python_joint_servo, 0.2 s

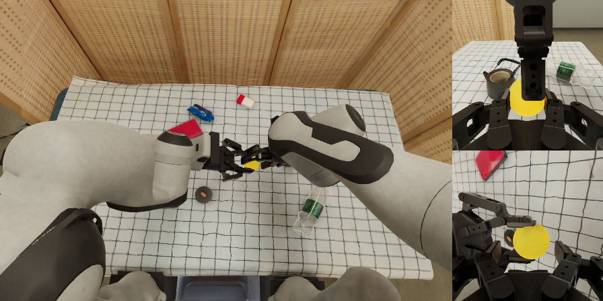R joints 57 -13 -49 -154 38 141 -70, 393 -101 160, -3 54 -84, 2 -84 -55, 72. L joints -17 11 -4 -145 -101 122 108, 398 -84 146, 4 -92 -40, -100 -4 0, 39. Camera 140 -12 874, 38 0 -93, 3 -100 1
right.servo_j([1.000, -0.233, -0.861, -2.680, 0.670, 2.469, -1.216])
right.gripper.move(0.072)
left.servo_j([-0.297, 0.184, -0.074, -2.524, -1.759, 2.127, 1.893])
left.gripper.move(0.039)

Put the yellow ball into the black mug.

right.servo_j([1.038, -0.178, -0.878, -2.668, 0.736, 2.488, -1.268])
left.gripper.move(0.000)
